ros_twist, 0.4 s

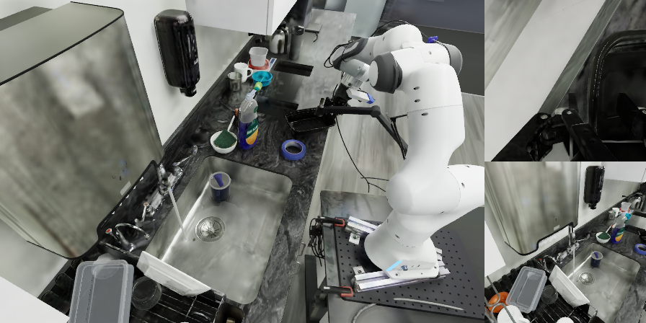R 153 -638 45, 34 25 -91, 85 34 41, 46. Camera 422 471 867, 9 -68 -73, -99 -14 0

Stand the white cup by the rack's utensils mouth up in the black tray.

twist: {linear: {x: -0.011, y: -0.005, z: 0.096}, angular: {x: -0.03, y: 0.06, z: 0.11}}
gripper: {position: 0.045}
